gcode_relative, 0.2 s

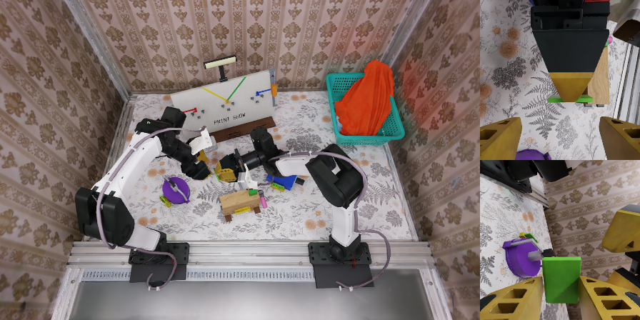R 233 95 153, -35 92 -14, 21 23 95, 27. L 241 135 192, -2 -59 -81, -92 -31 25, 61. Camera -165 4 949, 49 2 -87, 0 -100 -3

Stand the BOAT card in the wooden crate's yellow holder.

T1 G91 G1 X1.1 Y0.5 Z0.3 A0.2 B-0.1 C-0.2 S16.5
T2 G91 G1 X-0.2 Y-0.6 Z-0.2 A-0.1 B0.1 C-0.2 S61.6
